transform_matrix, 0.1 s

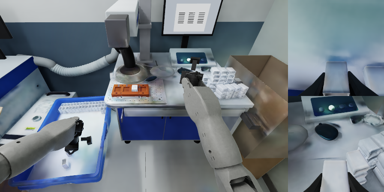R 826 -196 382, 86 -27 -43, -30 -95 0, 33. L 591 487 33, -12 36 -92, -95 -32 0, 32. Base. Camera 155 61 800, 77 0 -64, 0 -100 0
right matrix: 0.408 -0.302 0.862 0.826 -0.126 -0.953 -0.275 -0.196 0.904 0.003 -0.427 0.382; gripper: 0.033
left matrix: 0.292 -0.948 -0.124 0.591 -0.877 -0.317 0.361 0.487 -0.381 0.003 -0.924 0.033; gripper: 0.032
base: 0.000 0.000 0.000

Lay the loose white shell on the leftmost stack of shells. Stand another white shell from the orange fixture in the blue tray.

right matrix: 0.407 -0.304 0.862 0.826 -0.125 -0.953 -0.277 -0.197 0.905 0.005 -0.426 0.382; gripper: 0.022
left matrix: 0.295 -0.949 -0.115 0.594 -0.879 -0.317 0.356 0.487 -0.374 -0.005 -0.927 0.035; gripper: 0.022
base: 0.000 0.000 -0.001
